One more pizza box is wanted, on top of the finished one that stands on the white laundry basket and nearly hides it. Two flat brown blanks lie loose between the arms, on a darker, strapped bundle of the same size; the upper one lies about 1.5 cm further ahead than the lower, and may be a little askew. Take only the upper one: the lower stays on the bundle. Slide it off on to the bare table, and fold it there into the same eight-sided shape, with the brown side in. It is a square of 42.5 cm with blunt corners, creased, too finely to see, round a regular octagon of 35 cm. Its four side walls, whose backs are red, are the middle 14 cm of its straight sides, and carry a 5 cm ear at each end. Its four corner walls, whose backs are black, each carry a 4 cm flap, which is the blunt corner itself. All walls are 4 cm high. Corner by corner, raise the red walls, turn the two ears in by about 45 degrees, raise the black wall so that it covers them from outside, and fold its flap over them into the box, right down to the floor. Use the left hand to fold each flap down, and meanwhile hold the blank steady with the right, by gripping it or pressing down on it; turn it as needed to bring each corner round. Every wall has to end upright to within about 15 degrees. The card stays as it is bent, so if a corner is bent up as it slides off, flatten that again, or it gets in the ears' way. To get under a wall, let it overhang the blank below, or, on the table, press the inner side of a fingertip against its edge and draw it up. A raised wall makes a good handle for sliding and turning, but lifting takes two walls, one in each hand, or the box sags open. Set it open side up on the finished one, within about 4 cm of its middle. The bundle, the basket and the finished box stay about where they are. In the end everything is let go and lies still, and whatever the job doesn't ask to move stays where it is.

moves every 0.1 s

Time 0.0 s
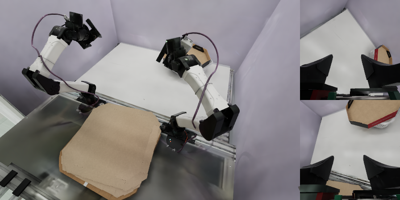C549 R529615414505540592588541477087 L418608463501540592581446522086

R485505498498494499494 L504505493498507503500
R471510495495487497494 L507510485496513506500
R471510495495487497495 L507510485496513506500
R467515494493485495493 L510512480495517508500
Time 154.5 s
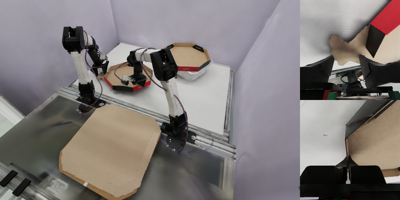C549 R490677430494599492440503580002 L409685470525596492596474488070

R496504501500500500500 L511495504503498503479
R493511503503499499500 L506489503503498506487
R492517505505499498500 L503486503503499511480
R492522508508499496500 L503484502503499514488
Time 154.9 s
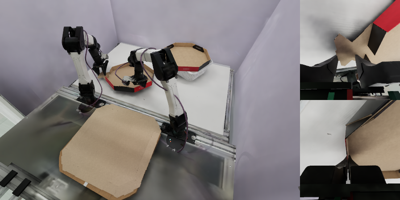C549 R491677428495599490441506581002 L409683471521598496597479487051

R492528508509499495500 L503487501502498516483
R490530509510498494500 L503490500502497517490
R489525510509498496500 L502501502501497514486
R489520510507498498500 L501511504501496512491
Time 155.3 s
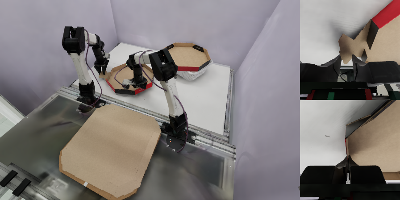C549 R492682428502600494441506581002 L410681471504600498599495485031

R490517509506499500500 L500520506501496508492
R489516509505499500500 L502527506500497505500
R490516508505499500500 L503533505499497502495
R489515508504499500500 L504534505499498501495
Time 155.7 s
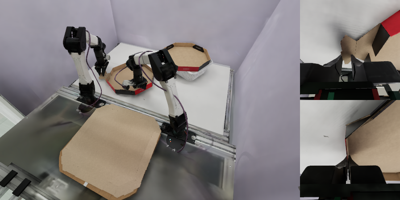C549 R492683429504600495441506581002 L408685472499600498599501486025

R489514507504499501500 L507526503500498500486
R489509508504498502500 L509520502500498499488
R489504508505498503500 L510512500500498499488
R489501509505498503500 L510504498500498499489
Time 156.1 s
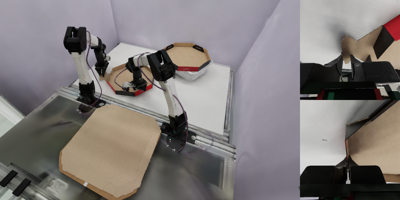C549 R492686428505600495442507581002 L408686472498600498599501486023

R490500509504498503500 L509490495500498499514
R490499509504498504500 L507477493500498499505
R492498507503498504500 L507471493498498494520
R499498502 L504466497498498491510
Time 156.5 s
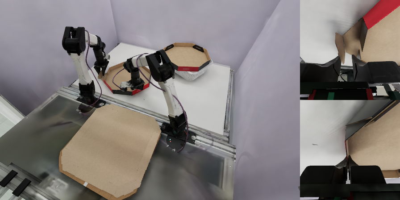C549 R486686432499600503439497579002 L409681470500600498599499486037

R510498495496502498500 L503473503499498488524
R517498490494503496500 L502483505498499487514
R517489489491503498500 L504496505498500487524
R514479488488502502500 L508504508498501486515
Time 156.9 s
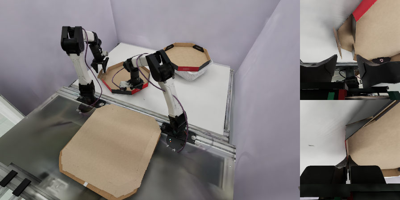C549 R485686433497600503438496578002 L410676470513599496598487489064

R513470488486502506500 L511515510498501486525
R512465488486502507500 L512524512498501486515
R512473486488501504500 L511528512500501488511
R512480484491501502500 L510529511501500490500
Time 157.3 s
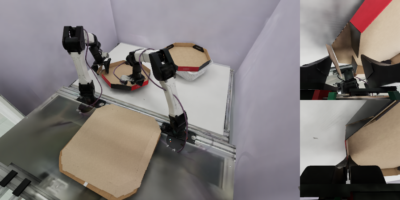C549 R485679434489599496439496579002 L412680471524597493596475489084

R511488484493501499500 L511524507502500493500
R511490485494501498500 L513518505502500496500
R511494485495501497500 L515511505502500498500
R510497486497502496500 L516506505
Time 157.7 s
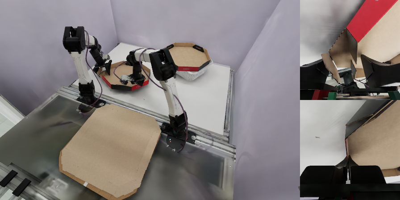C549 R486679433489599494438498579002 L415684471529595493595470489084

R510502487498502495500 L521499503502500501500
R510506488499502494500 L524494500502499503500
R511510489500502492500 L525492500502498507500
R509510493502502492500 L524490501503498511500
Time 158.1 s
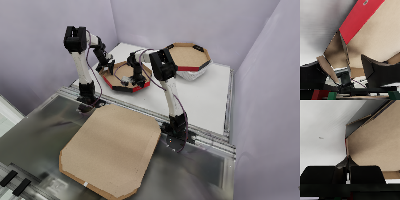C549 R488681431493599492440502580002 L421683470526596493595473486085

R506510496504501492500 L521493501503497514492
R503511497505501493500 L517495501503496516492
R502513498505501493500 L511497503504495517487
R504514498505501492500 L506497506505495517493
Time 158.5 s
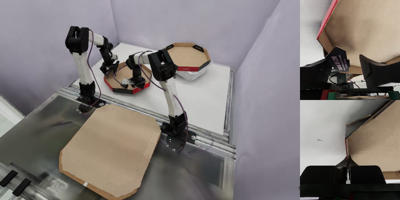C549 R488684431496600495439501580002 L427683468513599494598486485074

R506511498504501493500 L502498507505495516493
R505508499504501494500 L502498506505496514500
R505506499503501495500 L498484505504496510495
R505504499502501495500 L496471504503497507500
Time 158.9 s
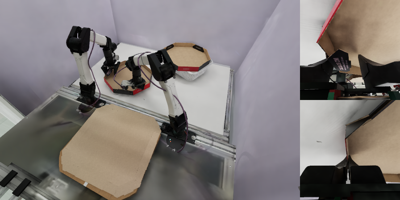C549 R488685431498600497440501580002 L427682468502600496599498485068

R504504499502500495500 L495465504503497504500
R505504498502500495500 L495463502503497503491
R506504497501500495500 L493468500502497503492
R506504496500501496500 L493473500501497503494
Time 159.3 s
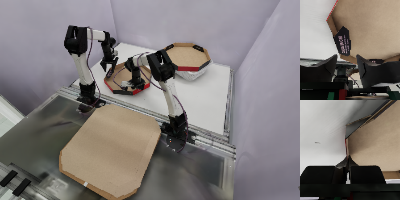C549 R488686431499600500439500579002 L426672468501600498599499485059

R506502497499501497500 L494481501501498503500
R506501498499501497500 L491489503501498503488
R506501498 L488495505501498503488
R505501498 L487498508502498502491
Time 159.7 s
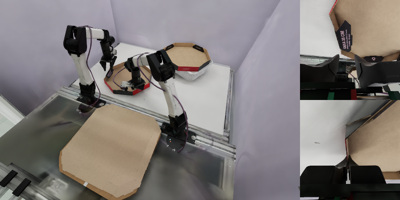C549 R488686431500600500439500579002 L425669467501600496599499487047

R504501498 L486499509503499502500
R503501498 L487500509503500502500
R503501498 L488500509503500502500
R503501498 L489501508503500502500
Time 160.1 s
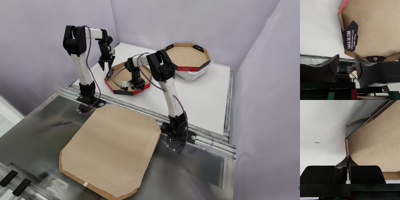C549 R488686431501600500440500580002 L422669468501600496599499488047

R502501498 L491501508503500502500
R502501499 L494501507503500502500
R502501499 L496501507503500502500
L496501506503500502500
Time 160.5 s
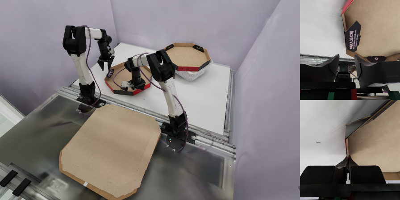C549 R489686431501600500440501580002 L421669468501600496599499488047

L496501506503500502500
L496501506503500502500
L496501506503500502500
L497501506503500502500
L497501504
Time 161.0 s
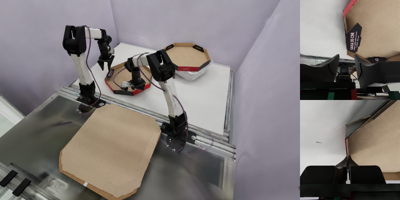C549 R489686431501600499440501580002 L421669469500600497599499487047

L498500502
hold
hold
hold
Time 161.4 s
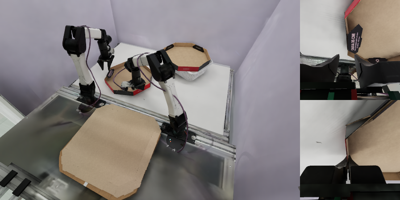C549 R489686431501600499440501580002 L420669470499600499599500487047

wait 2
L502515496499500500507
L504529493499500500507
L504528494499500500505
L504524500
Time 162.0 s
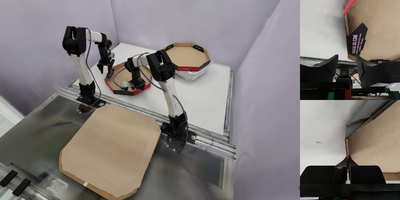C549 R489686431501600499440501580002 L419676466499600496599501487053

L505520507
L504520506
L503520504
L502518503499499500492
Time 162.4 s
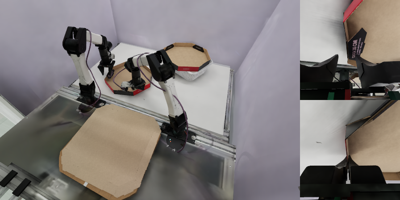C549 R489686430501600499440501580002 L420679467499600499599500487053

L500518503499499500492
L498517502498499500486
L497516502498500500491
L495515502498500500483
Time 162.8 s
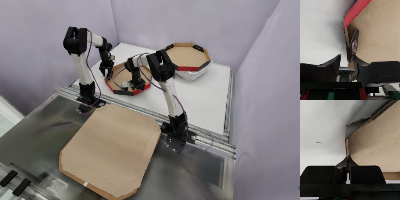C549 R489686431502600499440501580002 L419683468500600499599500488038

L493516502498500501488
L498514501498500501484
L502513500498501501491
L503510499498501500476
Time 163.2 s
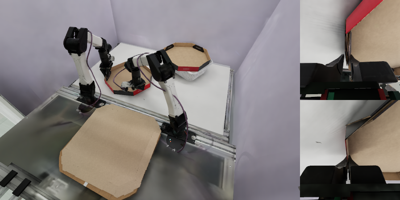C549 R489686431501600499439501579002 L419685468501600499599499488016

L502509499498500501481
L500509500498500502489
L499508500
R501499498 L499508500
L499508500
R501500498499501500530 L499508500
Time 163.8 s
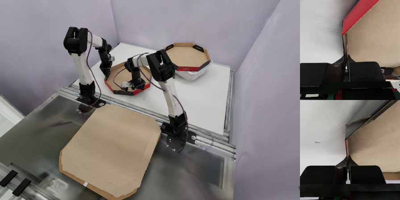C549 R489686431501600500439501579004 L419685468501600499599499488006

R501500498499501500530 L499507500
R500500499499501501525 L499507500
R496499502 L499507500
R495499503 L499507500
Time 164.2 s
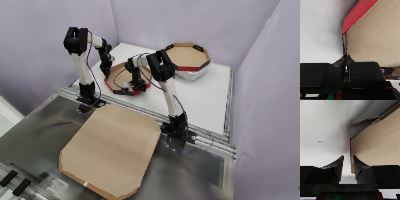C549 R490686430503600498439504579030 L419685468501600499599499488006

R495498503 L499507500
R495499503 L499507500
R495489504501500502521 L499507500
R495479503501500502521 L499507500
R495465503501500502515 L500501503
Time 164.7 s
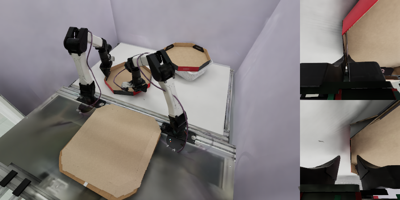C549 R490685430503600498439504580050 L419685468501600499599499488006

R495453503 L500495505
R497451502501500502506 L502495499499493502496
R499453499501500502506 L504496492500485502496
R501464497501524501505 L507496485500478501496
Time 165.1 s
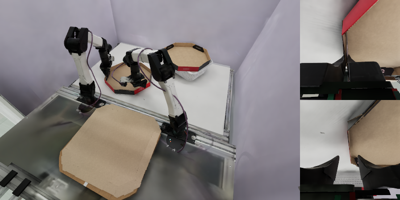C549 R489675431503600498441503581056 L419685468500600498600500494006

R501473496501547501500 L508496479500474501496
R500479498502567501500 L510496475499473500496
R500490497500578501500 L512496476499472499496
R503499495498583500500 L513496477500471499496
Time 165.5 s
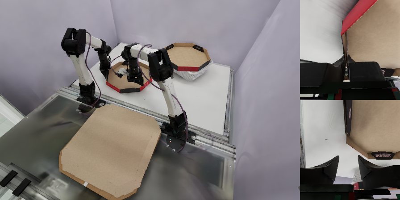C549 R487670432502600500492500600056 L420685461498600498598502517006

R505499495498586500500 L513496477500470499496
R503495497500588500500 L511501484500478499496
R500493498501588501500 L509506491500485498496
R497493499501588501500 L507506498500492498496
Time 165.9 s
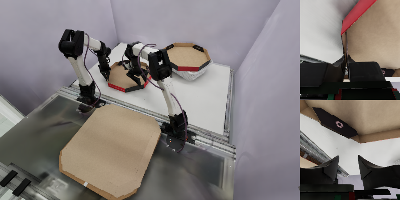C549 R489671431503600498559499581056 L422685457498600497594503534006

R497494499501588501500 L506505499500495498496
R500494509508568502500 L506505499500496498536
R504494518515548502500 L506505499500496498536
R508493524522531501500 L506493499500497498530
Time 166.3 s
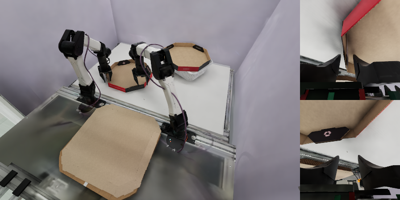C549 R491673430505600498598496521056 L422686457498600498593503538040

R510486533528522500500 L505479499
R511480541533518500500 L505464499
R512480545534517500500 L505452500
R515483545533516499500 L504451500507504499500
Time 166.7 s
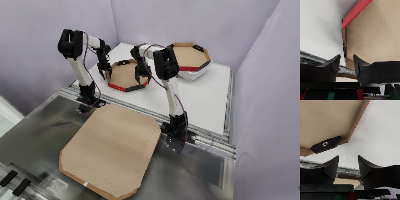C549 R494673436508598519600491503056 L422679459498600500592502539041

R516484546533516498500 L503458497512508499500
R516483547534516498500 L501471500516512500500
R516480547534516498500 L499481508519514500500
R517478547535516498500 L497492516520515501500
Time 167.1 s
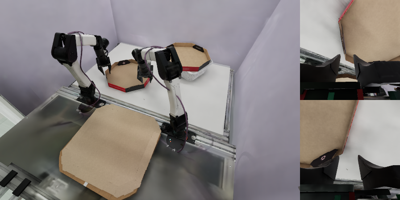C549 R498675443515591538599489489056 L423671460501599517595494531041

R517475548536516498500 L498497522522516501500
R517477546536516498500 L500496529525516501500
R517478546536516498500 L501493533527517500500
R513485539536517498500 L501491536528517500500
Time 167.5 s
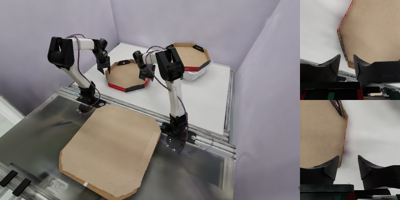C549 R502676451523580556596489476056 L422672465503594535598490516041

R510490532537517499500 L501490537529517500500
R505486525530513500500 L501490538530516500500
R501477522524509501500 L501489539530516499500
R496467523520506502500 L502486541531516499500
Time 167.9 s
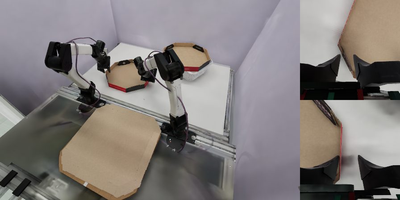C549 R505681454531568566593491465056 L421674471508584554600490501041

R497469519516505502500 L504484542531517499500
R498472514513504502500 L506482541532518498500
R498474512511503501500 L507481541532519498500
R498477510509502501500 L508479534527515498500
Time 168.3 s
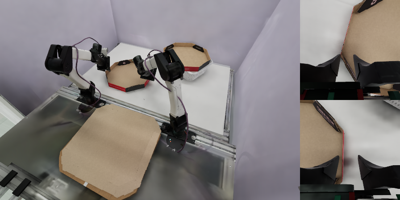C549 R505677457533563570592495462056 L419676479515571569599492487041

R499482507507501501500 L509481530526515498500
R500490504504501501500 L510485526525514498500
R500497502 L508490522523514498500
R500502500 L507490519522513498500
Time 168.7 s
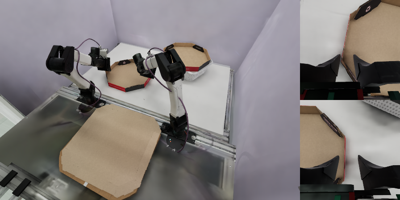C549 R505673459533559574592498460056 L420678483523560577597494476041

R500504499 L508487518521512498500
R500504499 L509485516521511498500
R500503499 L509486515520511498500
R500504499 L508487514520511498500
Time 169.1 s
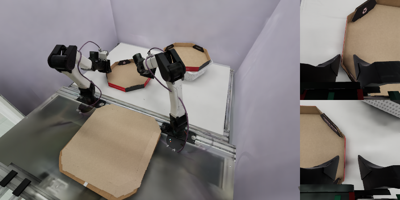C549 R505672459533559574592498460056 L420680484528552581595496469041

R500504499 L507484513517509499500
R500503499 L507480512514507499500
R500503499 L507476512513506499500
R500503499 L506479510510505499500
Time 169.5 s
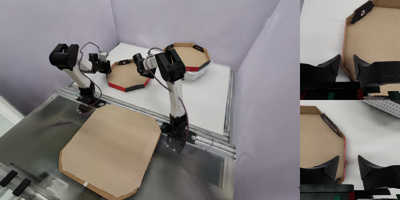C549 R505672459533559574592498460056 L421680485531546583594498466041

R500503499 L506482509509505499500
R500503499 L505484507508504499500
R500503499 L504486507507503499500
R500503499 L502489505505502499500
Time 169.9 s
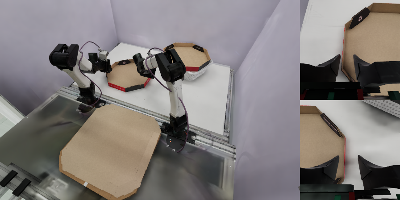C549 R505673459533559574592498460056 L422677486534541584593499463041

R500503499 L501494503
R499503499 L500497501
R499502499
R499502500
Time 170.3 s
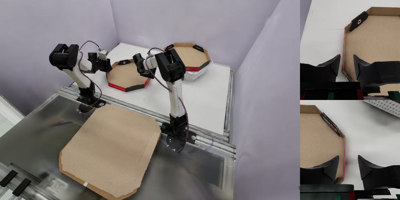C549 R505673458533560573592498461056 L422676487535539585593499462041

R499502500
hold
hold
R491511499500502500500 L497504507499502500500
R483521498500504500500 L494507514498504500500
